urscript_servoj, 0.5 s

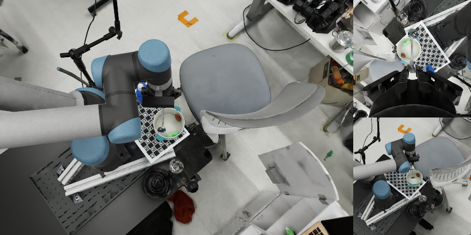R joints -207 -121 134 -103 -93 102, 289 -14 368, -2 -4 -100, -77 63 -1, 18. Camera 157 -263 1160, 16 21 -97, 79 -61 0
servoj([-3.6210, -2.1156, 2.3389, -1.7998, -1.6211, 1.7775])
rq_move(200)

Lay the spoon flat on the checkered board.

servoj([-3.5301, -2.2602, 2.3081, -1.6181, -1.7030, 1.6966])
rq_move(255)
